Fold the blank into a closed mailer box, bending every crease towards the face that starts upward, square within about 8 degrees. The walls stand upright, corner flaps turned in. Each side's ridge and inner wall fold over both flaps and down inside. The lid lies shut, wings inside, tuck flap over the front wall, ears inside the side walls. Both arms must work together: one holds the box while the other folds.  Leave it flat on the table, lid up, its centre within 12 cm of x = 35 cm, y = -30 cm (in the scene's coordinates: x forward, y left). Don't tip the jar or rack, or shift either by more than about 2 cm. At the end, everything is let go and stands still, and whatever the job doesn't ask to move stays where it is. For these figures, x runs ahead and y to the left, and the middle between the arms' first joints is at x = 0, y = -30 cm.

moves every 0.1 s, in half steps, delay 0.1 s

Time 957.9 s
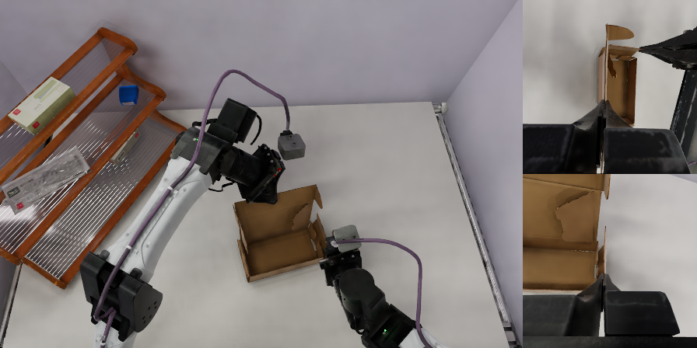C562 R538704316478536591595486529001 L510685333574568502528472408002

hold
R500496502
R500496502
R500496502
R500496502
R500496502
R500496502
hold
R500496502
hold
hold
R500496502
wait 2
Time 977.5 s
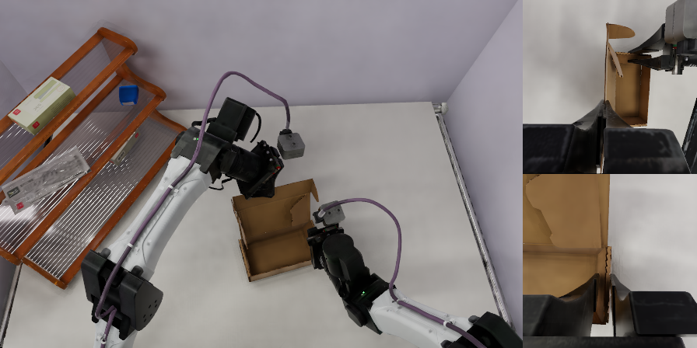C562 R532718325473553581595498532017 L508687337571570508529481406002

R504500502500500502493
R504500502500500502495
hold
hold
hold
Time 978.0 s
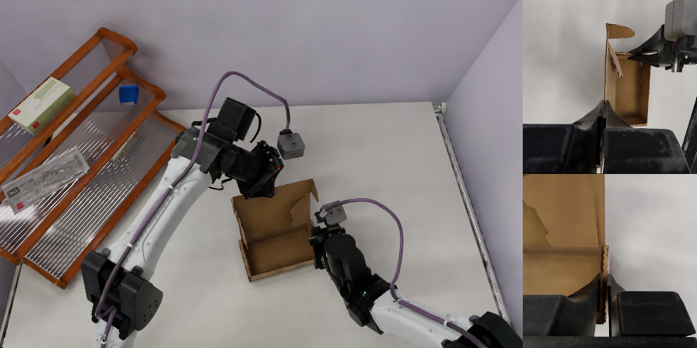C562 R533718325473552581595499532010 L508687337571570508529481406002

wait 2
R500498500500500500495
R500498500500500500495
R500498500500500500495
R500498500500500502504
hold
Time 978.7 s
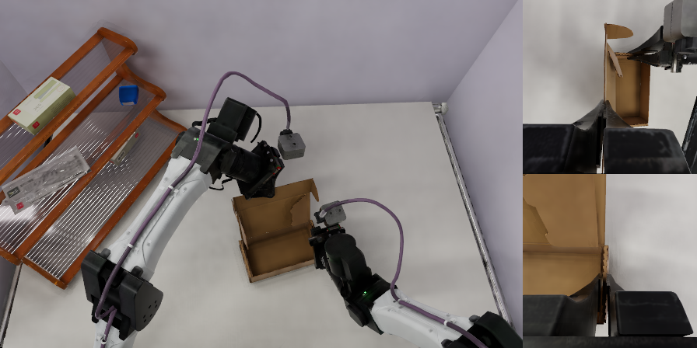C562 R533718325473552581594498533008 L509687337571570508529481406002

hold
hold
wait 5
R500498500500502500490
hold
hold
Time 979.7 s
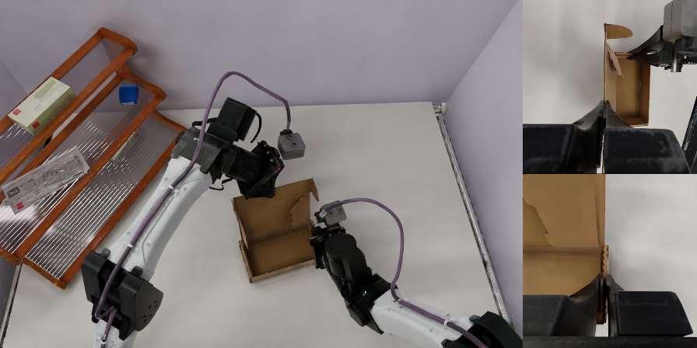C562 R533718325473552581594498533008 L509687337571570508529481406002

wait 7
R500498500500500500514
R502498500500500500512
R502498500500500500511
hold
hold
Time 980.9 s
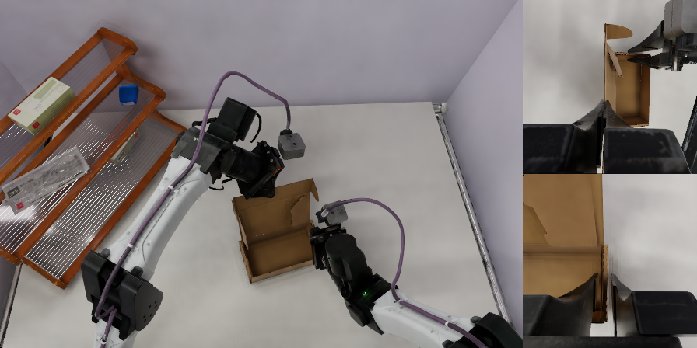C562 R533718325473553581595500532019 L509687337571570508529481406002

hold
R500500502500498498514
R498498502500498498514
R498498502500498498510
hold
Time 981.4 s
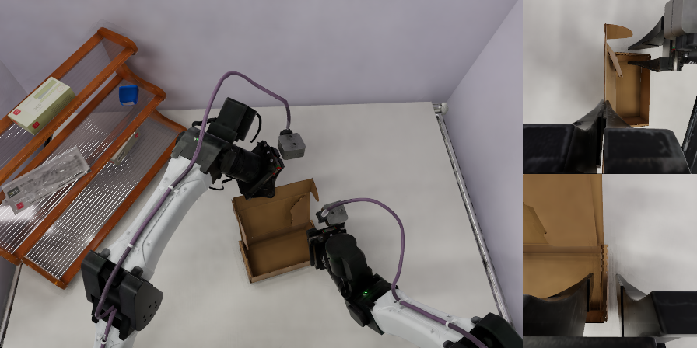C562 R534718325473553581595500532033 L509687337571570508529481406002

R498498502
R498496504
R498496504
R496496504
R496496502
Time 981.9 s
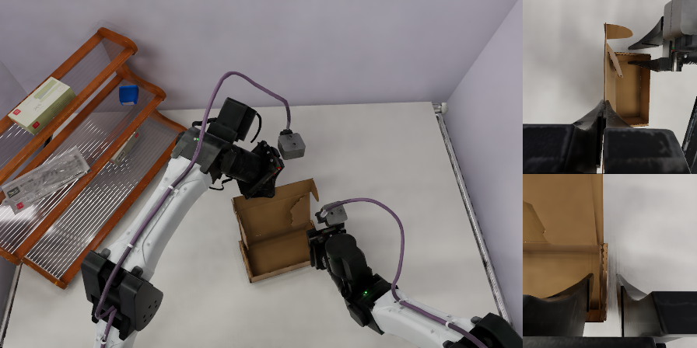C562 R534719325473553580595499532033 L509687337571570508529481406002

R496496502
R498496504
R498496504
R498496504
R498496502
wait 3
R500488500
R500476500
R500464502
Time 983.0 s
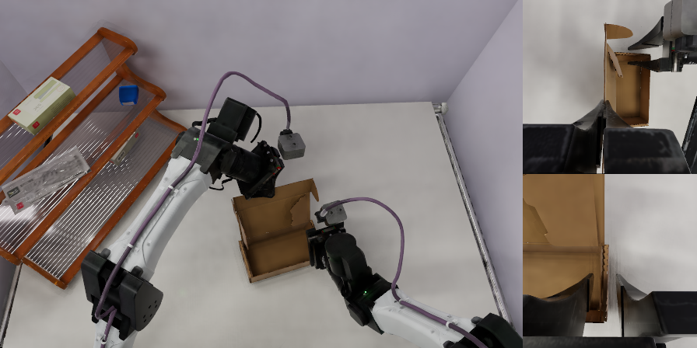C562 R533718325473553580595499533033 L509687337571570508529481406002

R500460500
R502466496
R504474492
R504478490496500496506
R504478490496500496506
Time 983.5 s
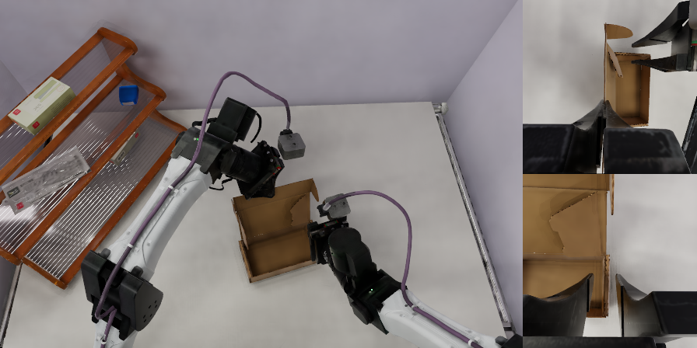C562 R533709326472551581595500533034 L509687337571570508529481406002

R498482490502514496514
R492488490508528496510
R485492487512540497516
R486492489516548499510
R496494498516552501516
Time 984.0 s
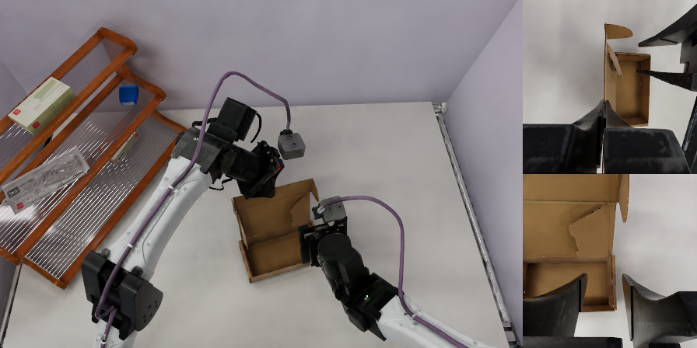C562 R530705324477548584596497528051 L509687337571570508529481406002

R506500500514552501510
R508500500514548501506
R508498498514546501510
R506500496514542499509
R506502492512542497507
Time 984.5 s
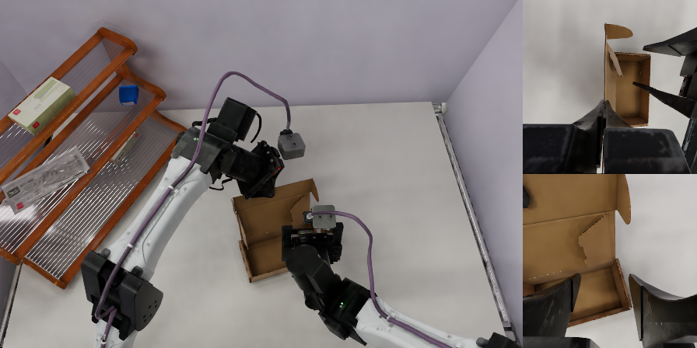C562 R526701323498539592600497504072 L509687337571570508529481406002

R510508492508534496500
R516512493506526494500
R520516493502518494500
R518518495500514494500
R514518493500510494500
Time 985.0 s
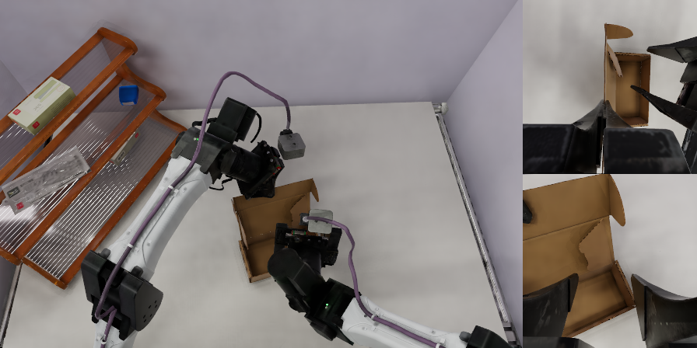C562 R525700323509535593600498491075 L509687337571570508529481406002

R510518494500508494500
R508516494498506494500
R506512494
R504506496
hold
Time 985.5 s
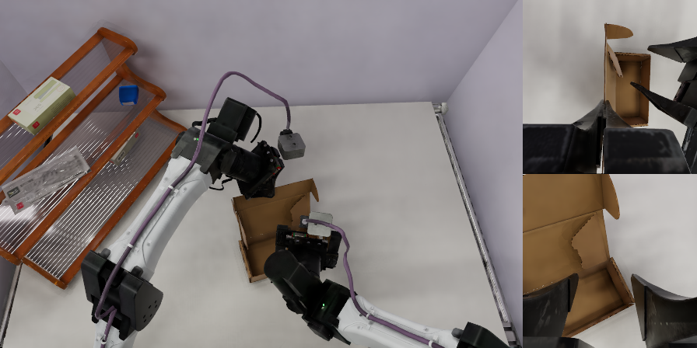C562 R527702323514535593599495487075 L509687337571570508529481406002

hold
hold
hold
R504504504496486500494
R512506507490472502494
R518510509484460501487
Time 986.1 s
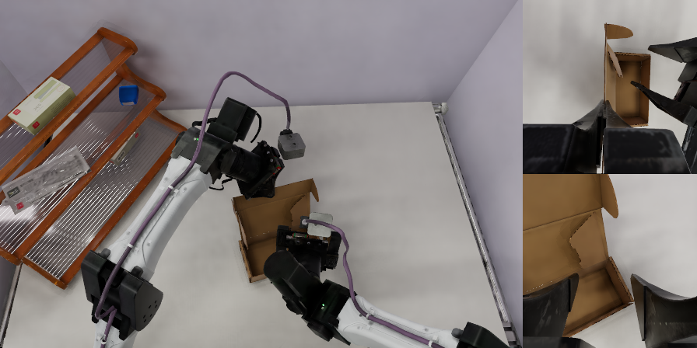C562 R527702323513535593599495488072 L509687337571570508529481406002

R526510509482454501489
R516508507482448503487
R506512502482442503490
R504518498480438503487
R500518496480436503490
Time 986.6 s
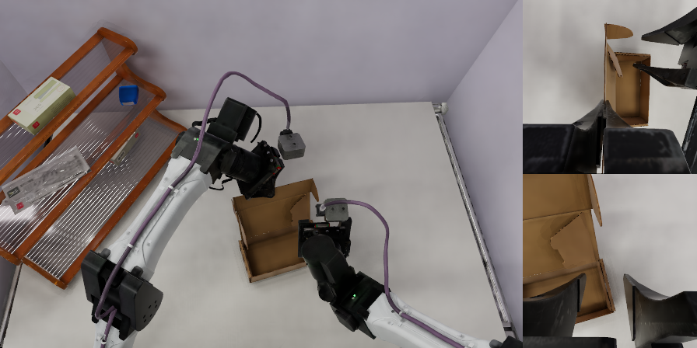C562 R533704326495546588600496508052 L509687337571570508529481406002

R494522494486450503490
R487530487492462502495
R481536483496472500494
R484538489498480500500
R486538497500484500494
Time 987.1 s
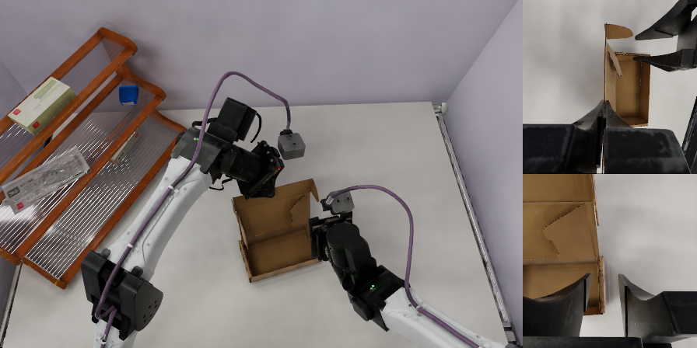C562 R535707327479553582597498526039 L509687337571570508529481406002

R490536500502488502500
R492532500504490502495
R494526500504490504500
R494520502506490504500
R494518502506490504500
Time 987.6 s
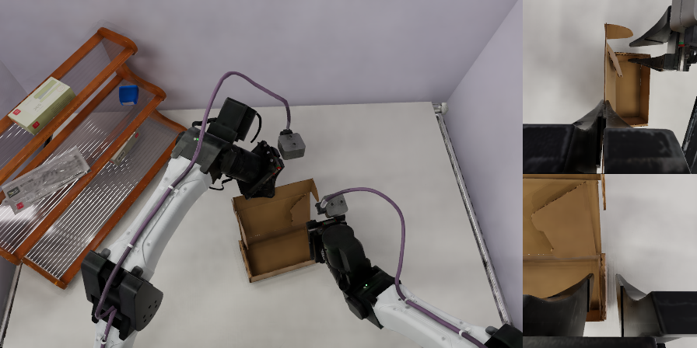C562 R534713327477555581596498528032 L509687337571570508529481406002

R496520502504492504495
R498522502504492502495
R500518500504492502500
R500516498504492502500
R500512498504492502500
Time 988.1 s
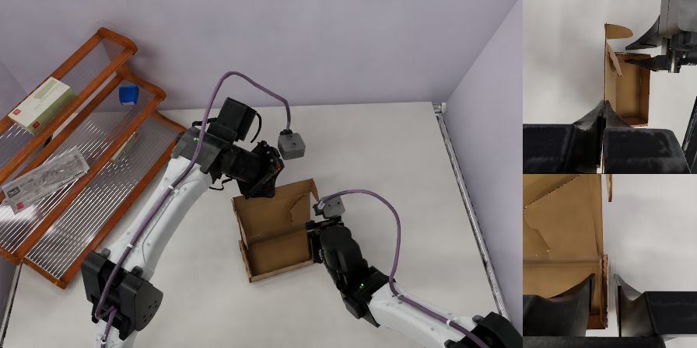C562 R533716328477554581596498529028 L509687337571570508529481406002

R500512498504492502494
R500514496502492502494
R502514494502492502490
R502512494502492502493
R502510494502494502490
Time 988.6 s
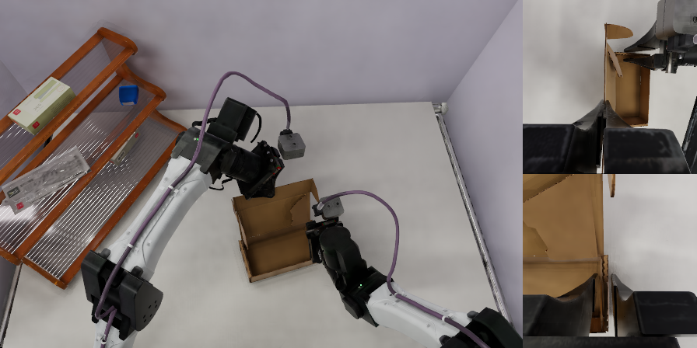C562 R532717328476554581596498529019 L509687337571570508529481406002

R500510494502494502494
R502510494502494502500
R504510494502494502500
R502508494502494502500
R500504498
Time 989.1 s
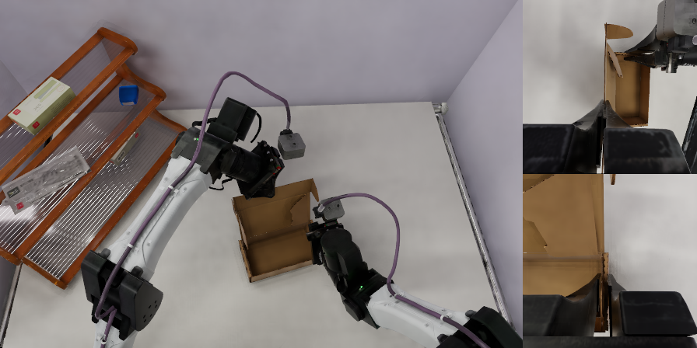C562 R533718327475553581595499531011 L509687337571570508529481406002

hold
hold
hold
hold
R500498500500500500495
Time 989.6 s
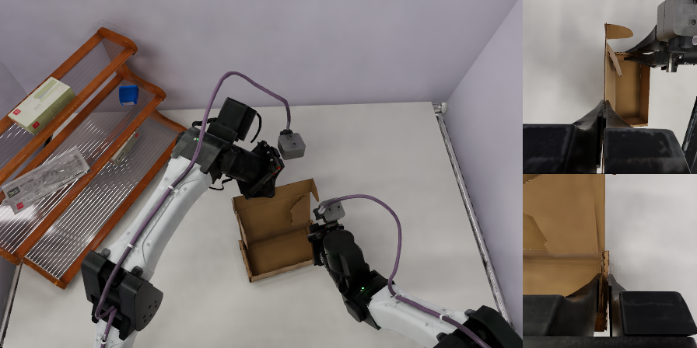C562 R533719327473552581595499532011 L509687337571570508529481406002

R500498500500500500495
R498498500500500500494
R500500500500500500495
R500500500500500500495
R500498500500502502495
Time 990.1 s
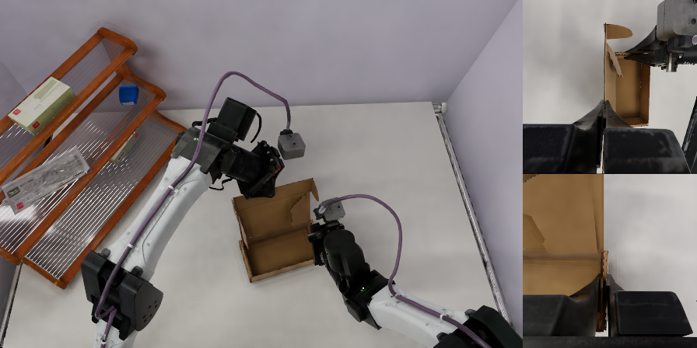C562 R533719327473552581595498532008 L509687337571570508529481406002

R500498500500502502504
hold
R500500500
hold
R500502500
hold
R500504500
R500504500
R500504500
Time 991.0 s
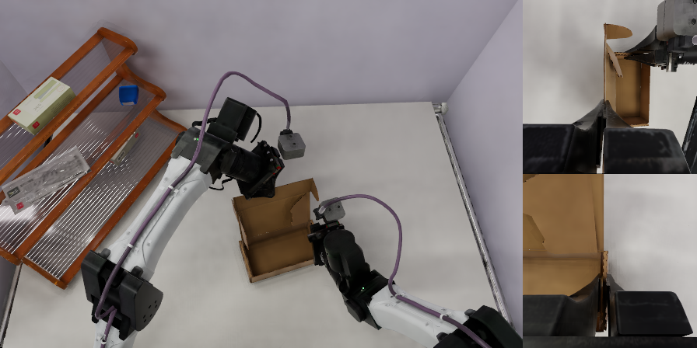C562 R533719327473552581595498532008 L509687337571570508529481406002

R500504500
R500504500
R500504500
R500504500
R500504500
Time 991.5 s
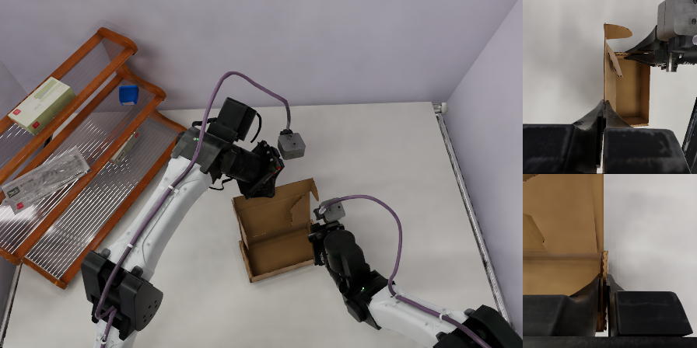C562 R533719327473552581595498532008 L509687337571570508529481406002

R500504500
R500504498
R500500500
hold
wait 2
R500500500500500500514
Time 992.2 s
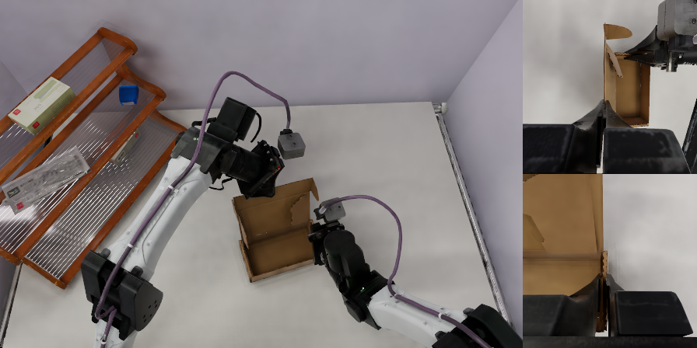C562 R533719328473552581595499532008 L509687337571570508529481406002

hold
hold
R500496500502498498489
R500496500502498498494
R500496500502498498491
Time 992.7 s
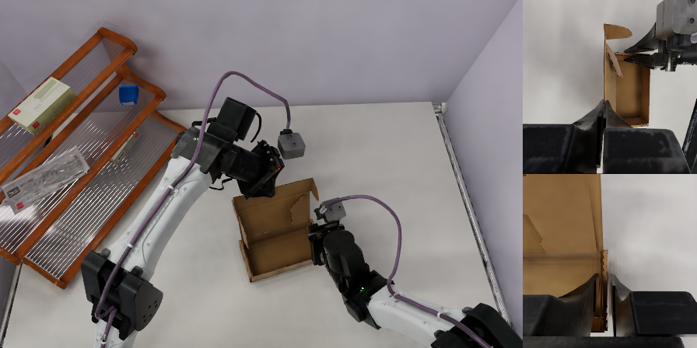C562 R533719327474552581595500531015 L509687337571570508529481406002

R500496500
hold
hold
R500496502
hold
